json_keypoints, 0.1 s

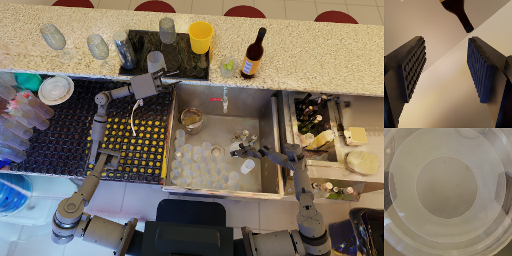R 541 -293 52, 38 19 -91, 43 -90 -1, 78. L 619 99 752, 28 -95 16, 77 32 56, 35. Camera 20 -3 1602, 39 2 -92, 7 -100 1
{"right": {"points": [495.4, -315.1, 161.3, 519.6, -248.4, 52.8, 561.9, -337.0, 52.1]}, "left": {"points": [586.0, 212.3, 732.4, 640.3, 107.4, 767.2, 598.0, 89.8, 736.5]}}

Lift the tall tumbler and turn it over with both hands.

{"right": {"points": [495.3, -315.1, 161.2, 518.9, -247.5, 52.6, 562.1, -338.2, 52.0]}, "left": {"points": [585.5, 210.2, 731.7, 639.6, 105.0, 766.1, 596.7, 87.6, 734.7]}}
